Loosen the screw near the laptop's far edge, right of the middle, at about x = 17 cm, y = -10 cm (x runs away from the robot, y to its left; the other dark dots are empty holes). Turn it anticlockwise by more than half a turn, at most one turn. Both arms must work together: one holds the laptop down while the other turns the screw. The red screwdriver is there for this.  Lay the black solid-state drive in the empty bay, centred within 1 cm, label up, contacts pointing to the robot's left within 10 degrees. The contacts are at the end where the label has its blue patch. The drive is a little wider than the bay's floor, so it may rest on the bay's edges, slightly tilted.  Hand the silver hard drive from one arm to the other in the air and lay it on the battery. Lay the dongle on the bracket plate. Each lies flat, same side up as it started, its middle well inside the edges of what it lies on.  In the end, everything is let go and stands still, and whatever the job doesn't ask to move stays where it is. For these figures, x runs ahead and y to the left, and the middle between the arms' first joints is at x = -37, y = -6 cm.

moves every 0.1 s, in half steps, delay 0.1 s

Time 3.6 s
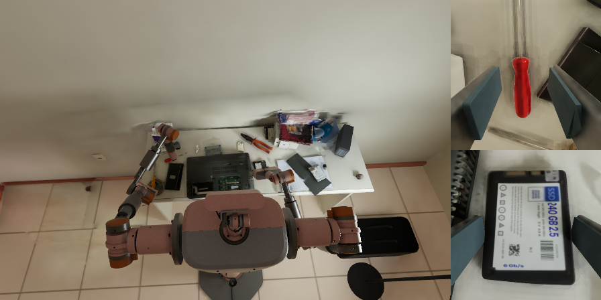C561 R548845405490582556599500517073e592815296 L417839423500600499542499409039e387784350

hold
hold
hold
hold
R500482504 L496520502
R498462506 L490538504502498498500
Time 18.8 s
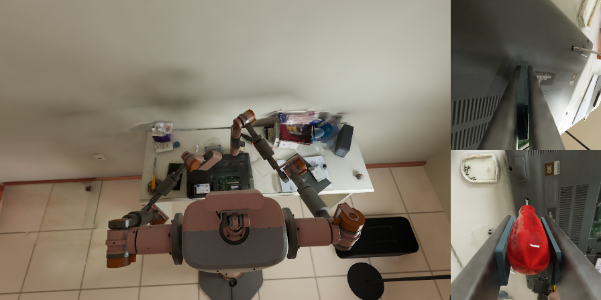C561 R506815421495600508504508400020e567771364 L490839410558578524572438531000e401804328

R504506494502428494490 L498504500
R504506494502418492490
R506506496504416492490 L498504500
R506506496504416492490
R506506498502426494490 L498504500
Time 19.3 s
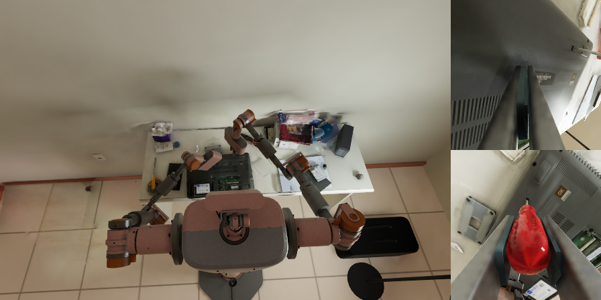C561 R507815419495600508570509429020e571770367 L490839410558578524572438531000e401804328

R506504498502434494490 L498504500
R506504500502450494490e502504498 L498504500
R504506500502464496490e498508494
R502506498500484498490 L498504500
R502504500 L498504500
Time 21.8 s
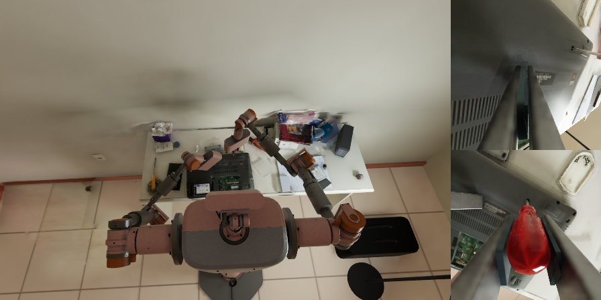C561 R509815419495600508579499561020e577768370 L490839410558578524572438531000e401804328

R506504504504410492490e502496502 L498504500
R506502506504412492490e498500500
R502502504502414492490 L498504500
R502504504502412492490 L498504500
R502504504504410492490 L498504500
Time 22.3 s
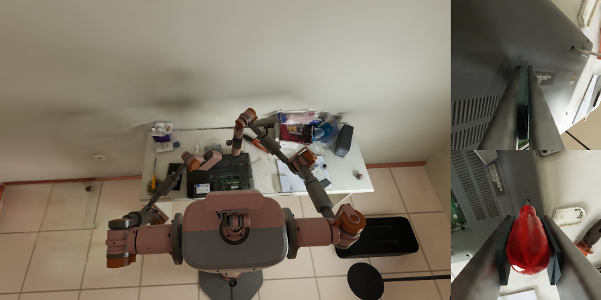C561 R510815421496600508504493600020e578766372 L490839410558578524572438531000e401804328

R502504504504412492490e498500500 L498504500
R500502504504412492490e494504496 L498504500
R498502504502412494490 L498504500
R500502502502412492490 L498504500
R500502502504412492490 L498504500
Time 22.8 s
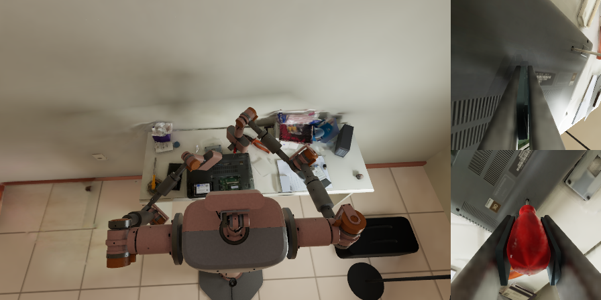C561 R510816422495600508427491568020e579764373 L490839411558578524572438531000e401804328

R498500502504410492490
R498500500502420492490 L498504500
R500500500502430494490
R500500498502448496490 L498504500
R500502498502462496490 L498504500
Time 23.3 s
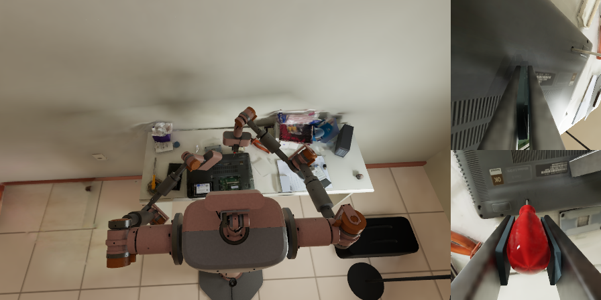C561 R509815423495600508400495499020e578764373 L490839411558578524572437531000e401804328

R500502498500480498490 L498504500
L498502500
L498504498
L498504500
L498504500
L498504498
L498504500
L498504500
hold
L498504500
L498504500
hold
L498504500
R498484500 L496486500
R494470498 L496470502
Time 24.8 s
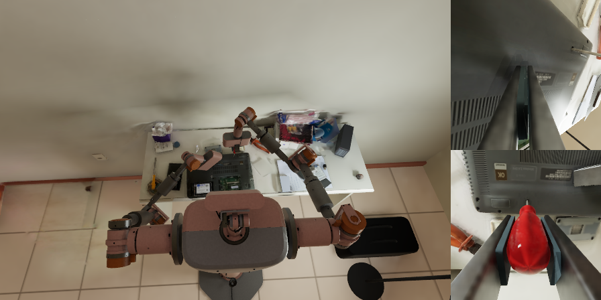C561 R509815422495600507401496487020e578764373 L490839410558578524572438531000e401803329

R488460497504512504490 L488444501498498498539
R478456499507522512490 L482420503496496496539
R456474492515542525490e495546472 L456416508479486479524e463482522
R439492487520560533490e488574451 L436420509466476464500e454488508
R425502476520568543490 L411428514454470458500
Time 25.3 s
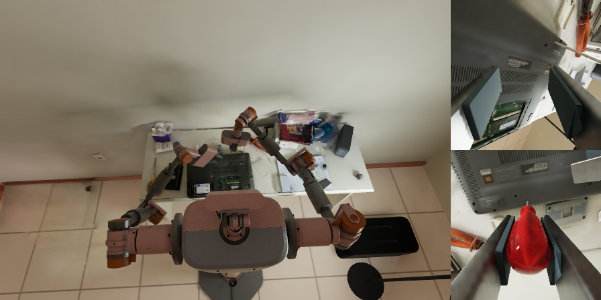C561 R504808421488598516402486512020e576769369 L484823411564575519563435543039e397801332

R415500472520572549490 L407430512444470453500
R419504470513572555490 L417438514448474461500
R421502472511568559490 L431446511455480468500
R431502475507560558490 L468470506471488479500
R435502475505552556490e503554434 L496490506482492489500
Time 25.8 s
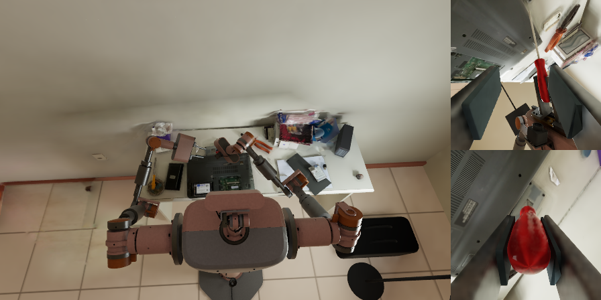C561 R485810415466583544446444563020e572790351 L465808413583556507529447580039e389798333

R455502482504536538490e513530469 L518508501492496496500
R471502489505518520490 L526518501
R486498497504508510490 L516514499
R494498498e506502502 L506506498
R498496502e506498508
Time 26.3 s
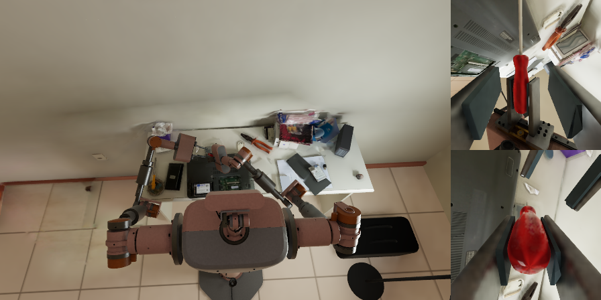C561 R476811411459573555477433571020e572797341 L468809413585553506525451583039e391799333

R498494502
R498494502
R498494502
R498498502
hold
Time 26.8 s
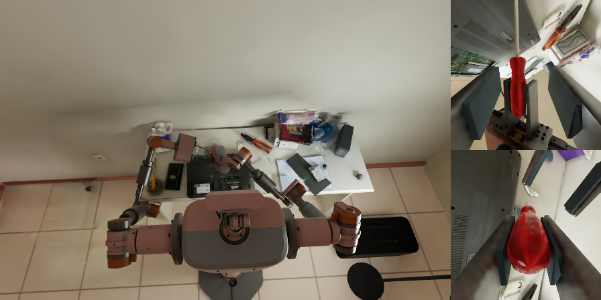C561 R475810411458572555477433571020e572797341 L468809413585553506525451583039e391799333

hold
hold
L512510495502502500500
L524518491
L532524494
L534526498
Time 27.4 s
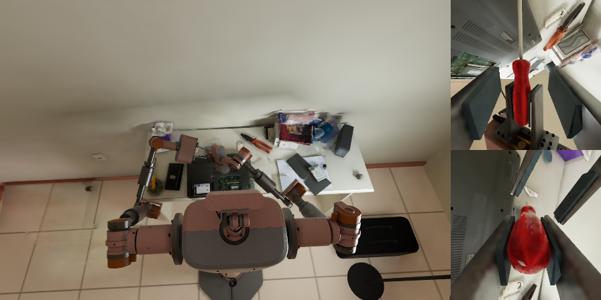C561 R475810411458572555477433571020e572797341 L471812413585553506525450583039e393800332

L522516499500500500461
L508506498500500500461
L502502500500500500480
L500500500500500500485
L500500500502500500485
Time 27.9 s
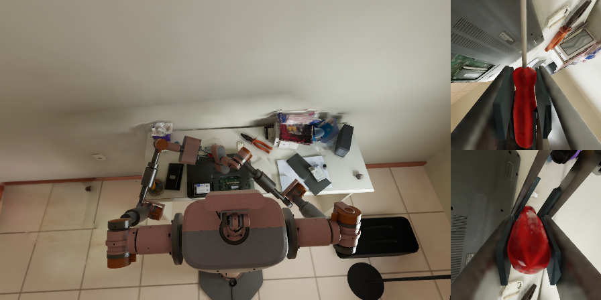C561 R475810411458572555477433570020e572797341 L474814412585553506525450583017e395801331

L500500500500500502485
hold
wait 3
R500500500500500500523
R500498500500500500523
R500500500500500500514
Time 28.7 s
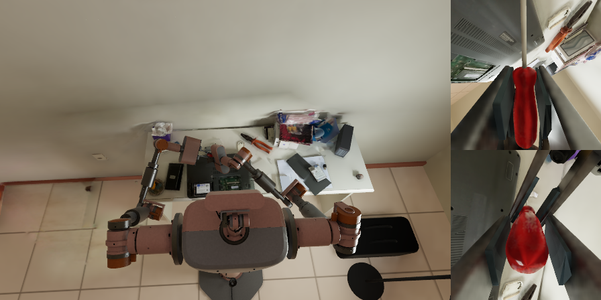C561 R475810411458572555477433570035e573797341 L474815412584553506526450583017e395801331

hold
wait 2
R510490492
R521482485500502502500
R535462470
R548448454498502502500e537492528
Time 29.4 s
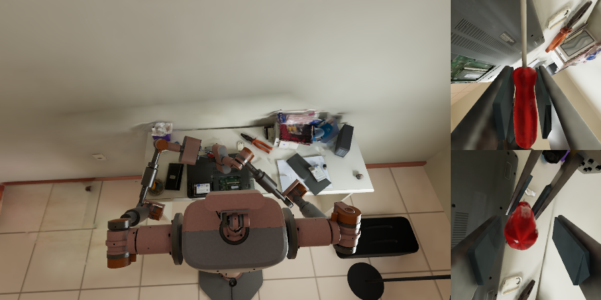C561 R478807409458571556478432570042e575798341 L474815412584554506526450583017e395800332

R578460458494510506535e561502521 L490496508504502500490
R606480469494518510535 L479492515506504502490e475486517
R623508480489524514516 L459504516521518515490e461472530
R631524486487526515500 L445518513537534528490
R635532490485530515500e597536445 L429528515548548536490
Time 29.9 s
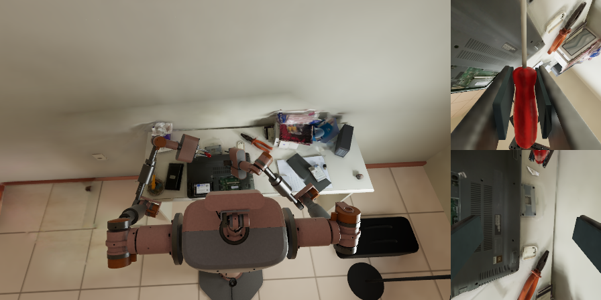C561 R501801400459572556494436577077e590802339 L469815415581559505538442573017e390797335

R635532490485530517500e595532438 L417532516556556543490
R633532492485528517500 L409534518554562547490
R633530492485528515500 L409534516552568547490
R635530492487530515500 L409532518546572544490
R635532490487530517500 L409534516540576546490
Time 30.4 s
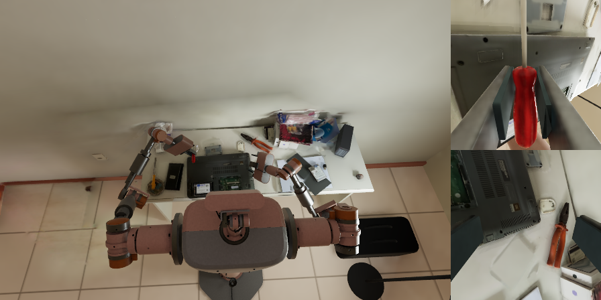C561 R534809398463573557524449582077e612809322 L448823418555584501584445504017e377785345

R635532488485530517500 L409534518532580546490e482452533
R637532490485530515500 L409534516528582543490e487458529
R635532490487530515500 L411532516520582541490
R637534490487530517500 L409534516514584543490
R637534488487530517500 L425536516510570537490
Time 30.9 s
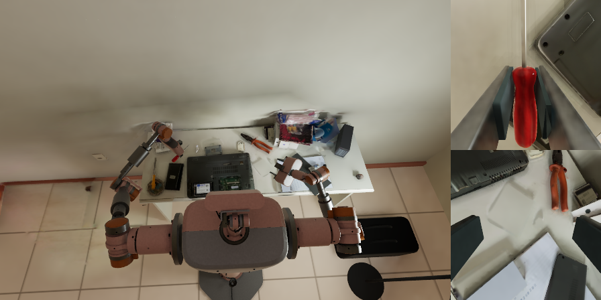C561 R567816395466574557553465577077e632809300 L425832422518598498569486429017e372773352

R639534489487530515500 L441542513509554530490
R637532488487530515500 L474542503505528516490
R637532488487530517500 L498542496502506506490
R635532488489530518500 L504526496e516524491
R635532488489532518500 L502510498e514520493
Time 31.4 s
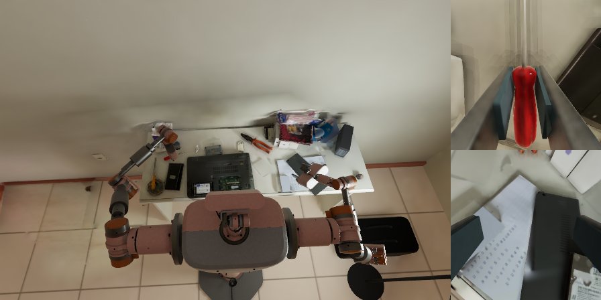C561 R600824393469575558576483563077e646802279 L416842424500600501544500410017e371771354

R631532488487532517500
R631532488487530515500
R602532495491522512500
R572532499494518510500
R532532506498510506500e502498496
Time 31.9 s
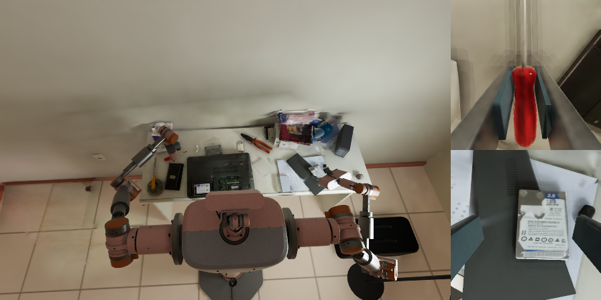C561 R630832391473577558590499544077e650797269 L416842424500600501544500410016e373773354

R502530510e498502502
R494520506
R498506502
hold
hold
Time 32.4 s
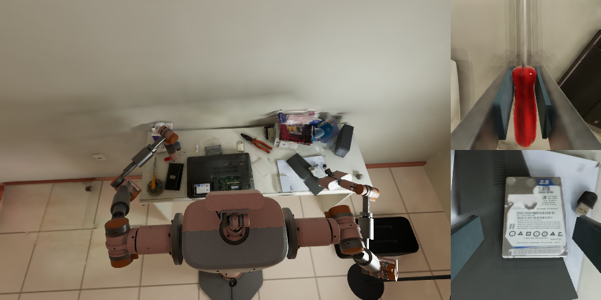C561 R632837392473577558591500542077e649797268 L416842424500600501544500410016e373773354

R504508506 L498504500498500502490
R509516512 L496508502496500506490
R508520508 L498514498496500506490
R504520498 L502518498
R500520496 L502514498
R498518498 L500510500
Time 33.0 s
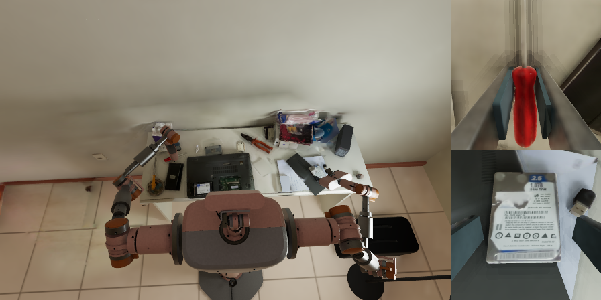C561 R634840394474577559591500542077e649798269 L416845423497600498544500410016e375773355

R498510500498500500460 L500504500500500500516e508510496
R498504500498500500460 L500502500500500500516e506510496
R500500500500500500460 L502500500500498500509
R500502498500500500460
R500502500500500500460
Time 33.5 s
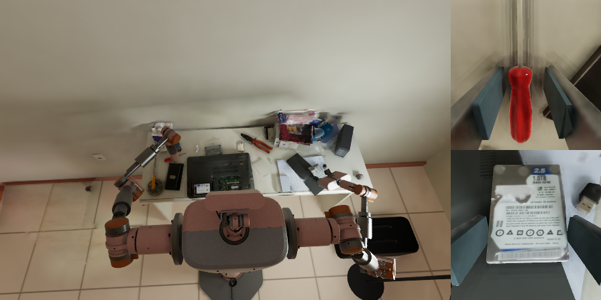C561 R633842394473577558591500542066e648798269 L416846424497600498544500410032e376774354

hold
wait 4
R502480502 L498482500
R504460504 L494464502
R494446504500498500490 L504442502500502498500
R484440505500496500490 L512428499500502496500
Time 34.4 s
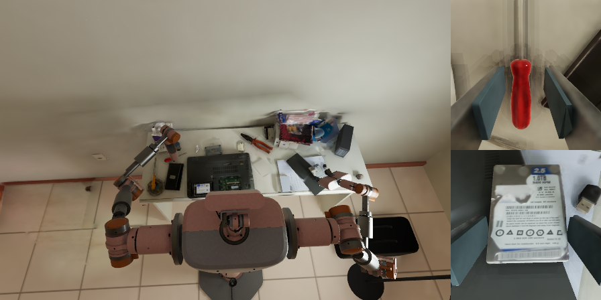C561 R633838393473578557591501542066e649798270 L416842423497600498544499410032e376773355

R444454501500484498490 L551432480503508488540
R408466500498476496490 L586444464503514482540
R380480500496470496490 L606456455503518478527
R372484504498468496490 L612462451503518476506
R370486502498468496490 L615464449505518474500e527536483
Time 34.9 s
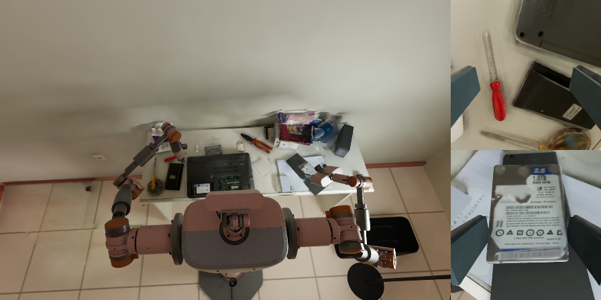C561 R614830393466580550582500557066e651799280 L433827416510600500535496407077e376773355

R372486502498466496490 L615466449505520474500e533538484
R372486504498466498490 L615468447505520474500
R374488504498468500490 L615468447505518474500
R372486504500468500490 L615466447507518474500
R372486504500466500490 L613464447509518474500
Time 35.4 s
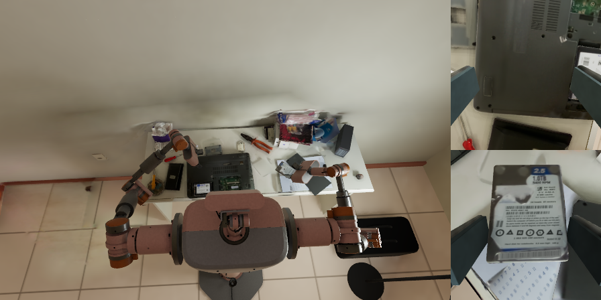C561 R582827393455582536563500578066e643804299 L462818404532595501519495402078e384781351

R370486502500466502490 L610468451509516474500
R370486502500468502490 L608472455507516476500
R370486502502468502490 L590490468505512484500
R370484502502466504490 L573504481502506490500e547520490
R370484500502466504490 L552512492e536514494
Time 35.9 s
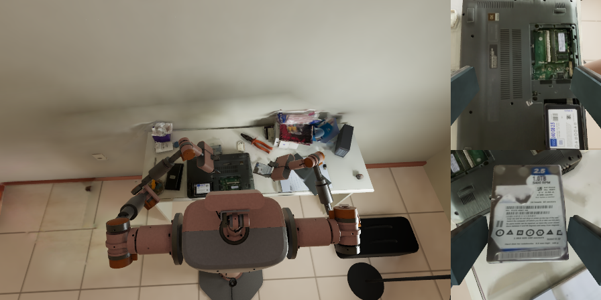C561 R550825393446581521537500593066e628807318 L487812394549587502506499400078e393787349

R368484500502468506490 L538514496
R368484500502468506490 L518510499
R368482500502468506490 L504504500
R378482500502472506490
R390486499502474506490
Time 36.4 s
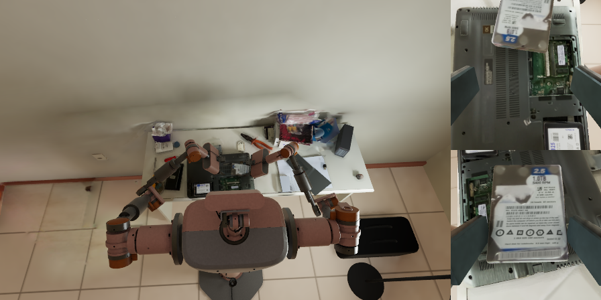C561 R518822394439579506509500600066e609805334 L494814393550586502505499400078e398789348

R424490498502480506490
R452492500500488504490
R480496501
R492496500
hold
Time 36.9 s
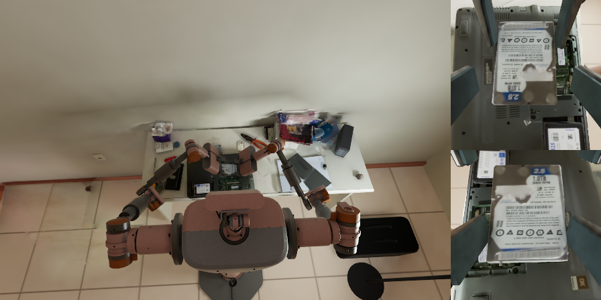C561 R504821394436577498497500600066e599802340 L494814393550586502505499400078e398789348

hold
L500514500500502502500
L500530498500504504500
L498536498
L494538500
L496522500498500500460
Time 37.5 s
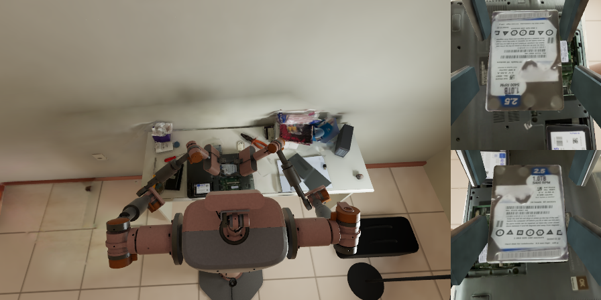C561 R504821393436577498497500600066e599802340 L494820393549587501503499400078e398789347

L496508500498500502460
L500502500500500500460
L500500500500500500460
L500500498500500500460
hold
